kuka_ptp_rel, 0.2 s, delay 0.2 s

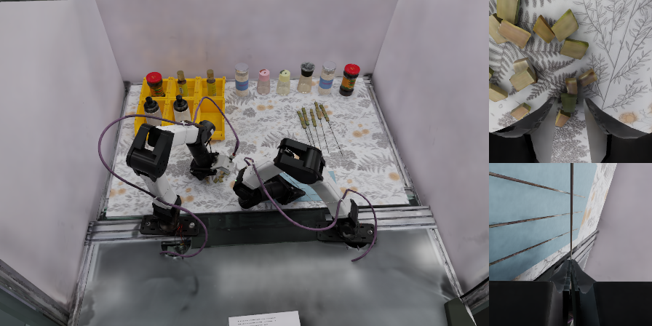R joints 76 126 71 -88 43 61, 135 -152 42, 53 -73 -43, 27 -33 90, 1. L joints -22 85 45 -48 15 80, 210 210 17, -5 -25 -97, -98 20 0, 29. Camera -593 17 1155, 61 3 -79, 4 -100 0

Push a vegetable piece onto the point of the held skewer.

R: PTP_REL {A1 0.01, A2 0.02, A3 0.03, A4 0.06, A5 -0.02, A6 0.01}
R: GRIP(0.0)
L: GRIP(28.3)
